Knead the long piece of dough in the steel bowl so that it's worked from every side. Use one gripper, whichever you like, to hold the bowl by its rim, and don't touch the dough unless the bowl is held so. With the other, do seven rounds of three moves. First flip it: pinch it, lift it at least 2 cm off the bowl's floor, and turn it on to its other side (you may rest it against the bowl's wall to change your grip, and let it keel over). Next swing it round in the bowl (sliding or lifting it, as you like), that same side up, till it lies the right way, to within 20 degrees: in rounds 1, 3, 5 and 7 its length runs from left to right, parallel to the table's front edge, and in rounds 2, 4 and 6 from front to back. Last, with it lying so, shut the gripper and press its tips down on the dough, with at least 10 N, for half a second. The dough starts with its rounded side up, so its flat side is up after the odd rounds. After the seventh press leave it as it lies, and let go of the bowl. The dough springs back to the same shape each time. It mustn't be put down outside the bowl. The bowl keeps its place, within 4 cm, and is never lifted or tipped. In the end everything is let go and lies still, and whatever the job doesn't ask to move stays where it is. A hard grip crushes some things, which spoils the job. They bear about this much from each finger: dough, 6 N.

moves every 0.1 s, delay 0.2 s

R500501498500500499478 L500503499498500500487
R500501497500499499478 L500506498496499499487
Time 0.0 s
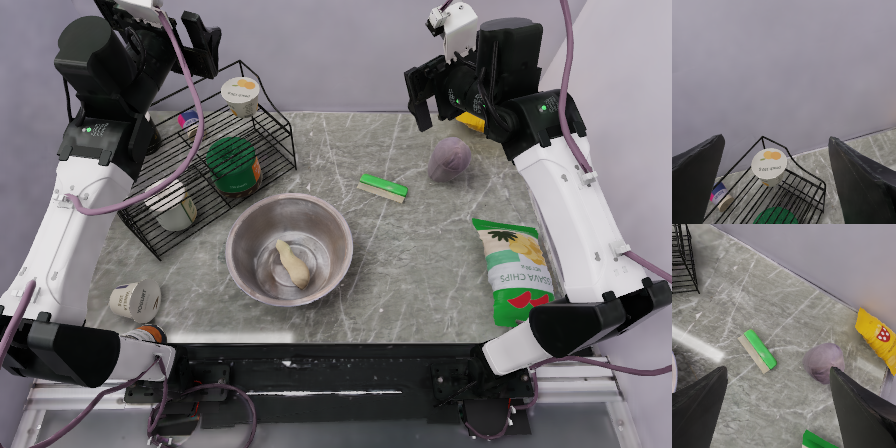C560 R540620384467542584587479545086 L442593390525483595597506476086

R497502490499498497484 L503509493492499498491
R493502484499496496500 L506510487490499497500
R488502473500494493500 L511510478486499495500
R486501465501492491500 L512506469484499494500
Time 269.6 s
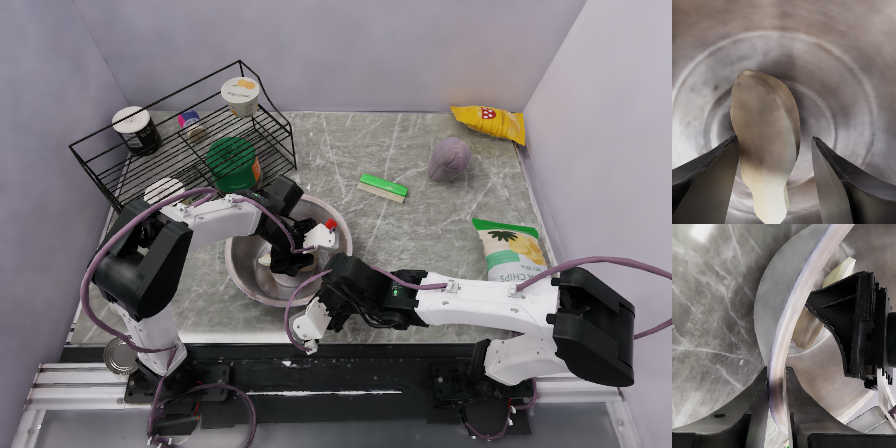C560 R494697322440576524447440560015 L479713346547588496500495400059

L499466499503496505500
L499470499503497504500
L499478498502497503500
L498484498502498503500
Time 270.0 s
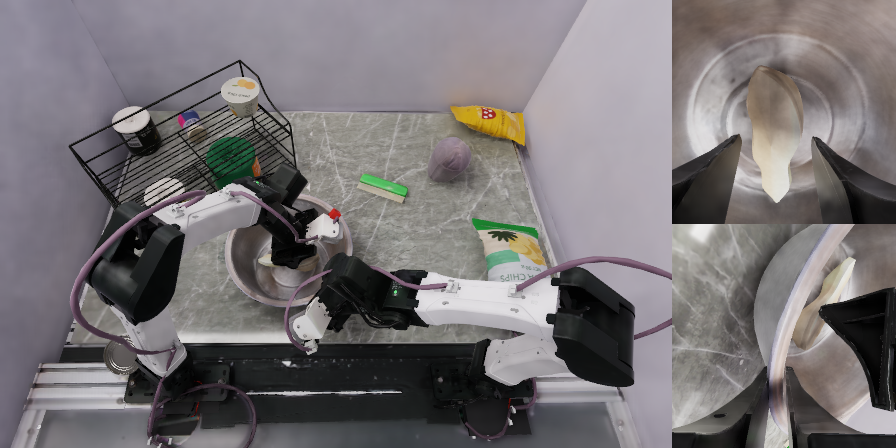C560 R494697322440576524447440560015 L479706347545589498502496400059

L498486497502498503500
L499487498503498502500
L499486499503498502500
L500486499503498502500
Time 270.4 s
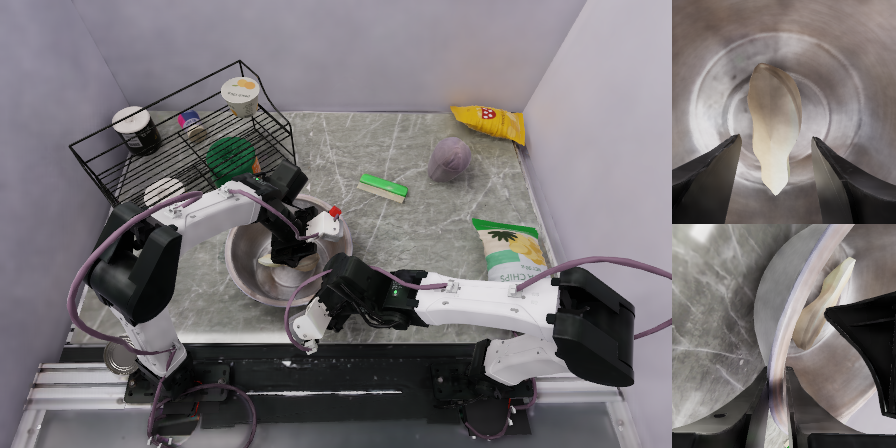C560 R494697322440576524447440560015 L479705347544590497503495400059

L500487500503499501500
L500491500
L498497500
hold
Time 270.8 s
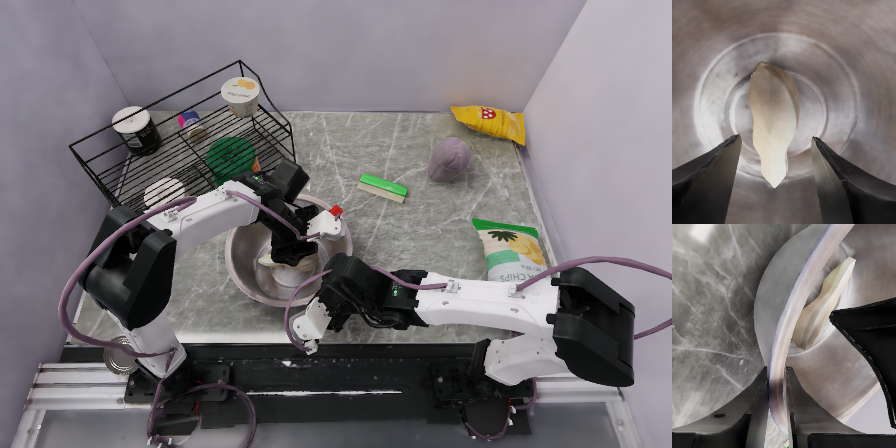C560 R494697322440576524447440560015 L479701347544590500503498400059

L499502500
L500502500
L500502500
L500502500
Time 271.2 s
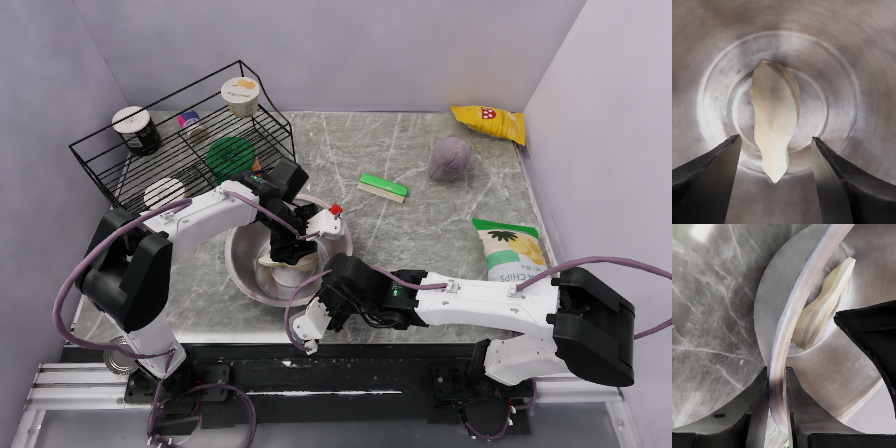C560 R494697322440576524447440560015 L479701346543590500504498400059

L500502500
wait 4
L500503500500500501460
L500504500500500502460
L500506500500500504460
L500508501500500505480
L500509501500501506485
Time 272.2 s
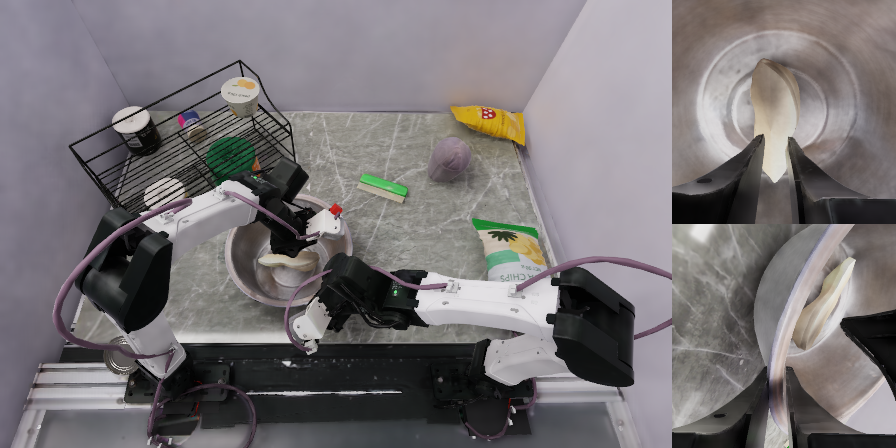C560 R494697322440576524447440560015 L479701346543591501504499400016

L501510501499500507500
L501510502499500507500
L501510501499500507500
L500509500499500506500
